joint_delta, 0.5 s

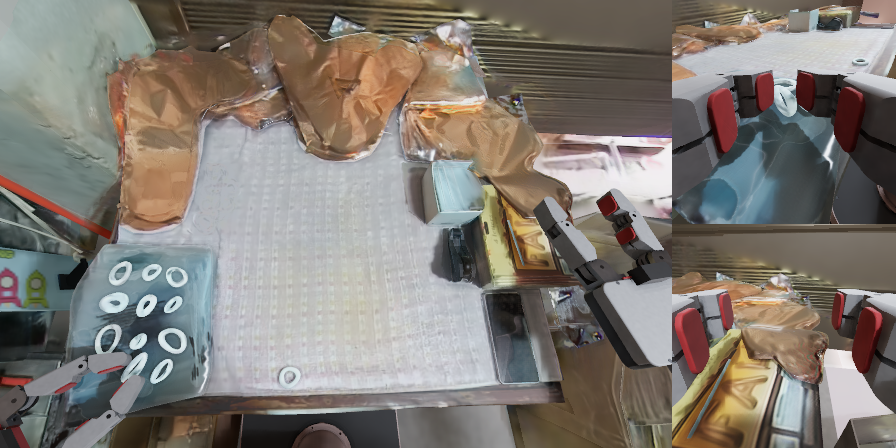R joints -132 45 -96 109 -112 -23 -31, 544 -459 148, 98 11 -19, 11 -99 -3, 106. L joints -38 -64 78 -91 49 -62 -42, 301 302 60, 59 -75 -28, -80 -58 -12, 23. Camera 329 0 623, 36 -6 -93, -4 -100 5

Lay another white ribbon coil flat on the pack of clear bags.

R496489508502504503511499 L484504523557483477540499
